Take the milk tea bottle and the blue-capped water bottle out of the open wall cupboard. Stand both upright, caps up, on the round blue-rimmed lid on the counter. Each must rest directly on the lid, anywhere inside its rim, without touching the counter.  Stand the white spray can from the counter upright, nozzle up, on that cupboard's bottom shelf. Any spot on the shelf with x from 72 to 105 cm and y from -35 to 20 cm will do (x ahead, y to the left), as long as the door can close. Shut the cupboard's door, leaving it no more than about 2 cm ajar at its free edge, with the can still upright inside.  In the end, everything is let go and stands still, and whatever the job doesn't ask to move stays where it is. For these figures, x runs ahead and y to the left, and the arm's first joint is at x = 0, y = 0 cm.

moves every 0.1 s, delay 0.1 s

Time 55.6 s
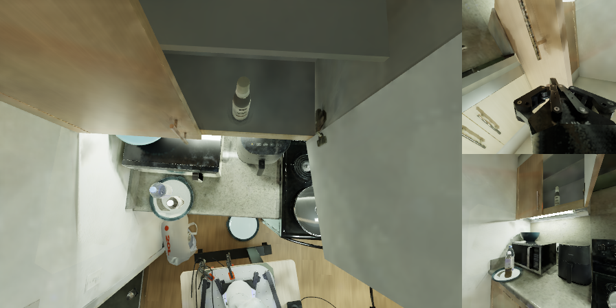C579 R594626207440488579427469440001e558707097

R497500498
R496500500
R496500501
R498500501
hold
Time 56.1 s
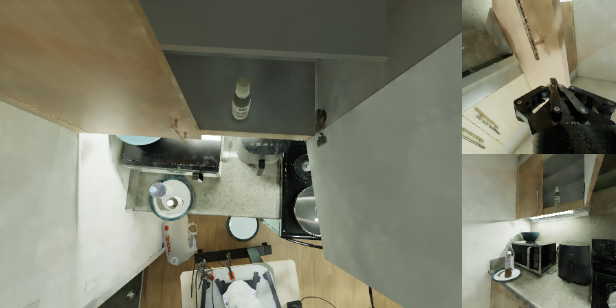C579 R594626206439487578428469438001e558708097

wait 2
R502499501
R502499501
R501499502
R501500502
hold
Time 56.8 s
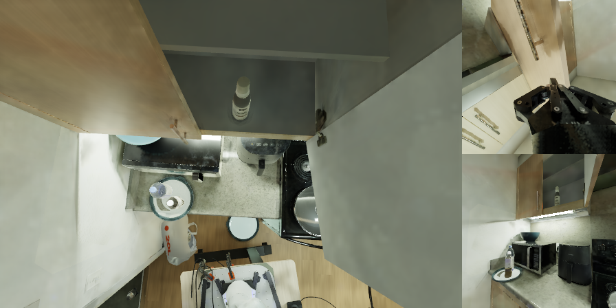C579 R593626206439486578428469438001e559708096

hold
hold
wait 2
R492498507499499500499
R484496513499498501499
R467494518499499501499
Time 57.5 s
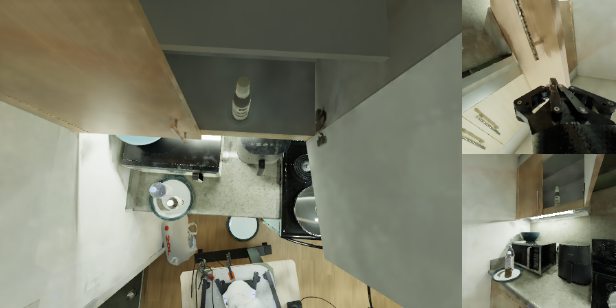C579 R593626207438486578429468438001e558708096

R453492521499501500499
R439493519499504498499
R430495517500506497499
R423498518500507495499
R422501522501508495499
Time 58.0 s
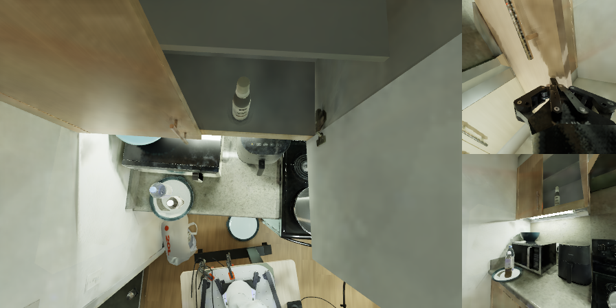C579 R573622212441488579426469440001e550705091

R425504524501508494499
R427506525502507494499
R429507526502506494499
R430506527503506495499
R433506531503506495499
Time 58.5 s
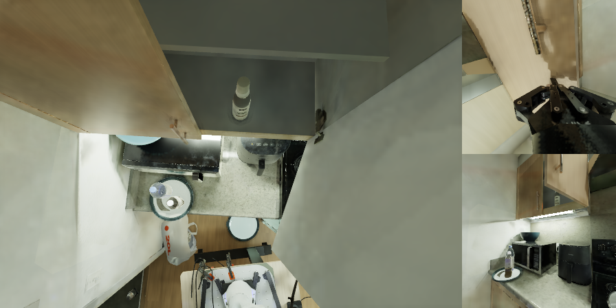C579 R543621222449492585418475449001e535702084

R435506534502506495499
R438505540502507494499
R442503546501507495499
R446502553501507495499
R449501559500507495499
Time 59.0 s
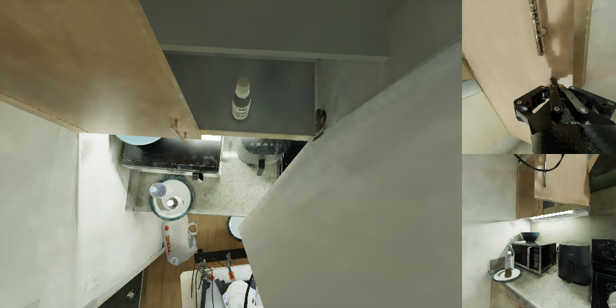C579 R517622234456493589412483455001e526699087

R454500564500508495499
R458497569499508495499
R463494573499509494499
R467492577500509494499
R473491581500508495499
